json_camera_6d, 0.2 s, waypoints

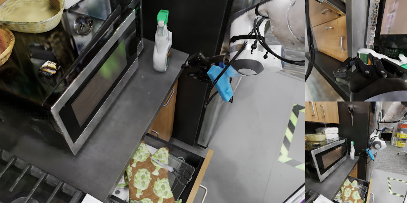R 128 -116 1121, -76 5 65, -51 -67 -54, 42. Camera 964, 0 -55 -83
{"arm": {"position": [0.128, -0.116, 1.121], "rotation": [-0.407, 0.741, -0.535, -0.508, -0.670, -0.541], "gripper": 0.042}}

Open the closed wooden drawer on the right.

{"arm": {"position": [0.140, -0.082, 1.156], "rotation": [-0.422, 0.739, -0.526, -0.475, -0.674, -0.565], "gripper": 0.042}}
